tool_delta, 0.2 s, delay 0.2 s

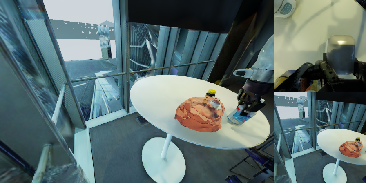R 533 304 356, 5 100 -4, -39 -2 -92, 41. Camera 383, 1 49 87, 100 -2 0

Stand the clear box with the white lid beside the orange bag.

R497495504501527502461
